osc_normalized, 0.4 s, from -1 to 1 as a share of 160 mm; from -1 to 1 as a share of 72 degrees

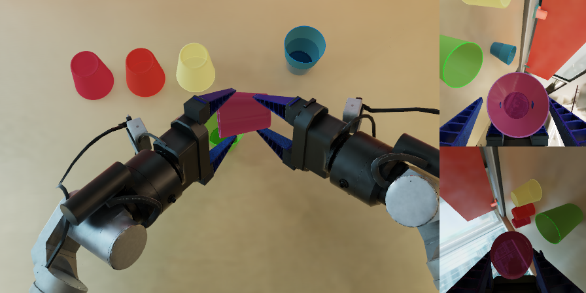R 490 -109 176, 67 65 -36, -47 0 -88, 60. L 490 -62 172, 67 -66 -35, 47 0 88, 97. Camera 182 -23 1032, 29 -2 -96, -7 -100 0

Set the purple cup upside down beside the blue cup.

[0.121, -0.239, -0.031, -0.061, -0.015, 0.014, 0.65, -0.164, 0.160, 0.065, 0.053, -0.021, -0.038, -0.98]
